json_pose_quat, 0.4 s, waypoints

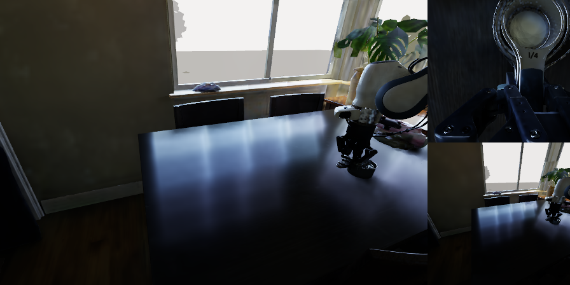R 542 -219 47, 0 0 -100, -99 16 0, 28. Camera 208 516 444, 79 -43 -44, -47 -88 1
{"arm": {"position": [0.542, -0.219, 0.047], "rotation": [0.002, 0.650, -0.760, -0.001], "gripper": 0.028}}

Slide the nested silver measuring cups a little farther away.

{"arm": {"gripper": 0.054}}
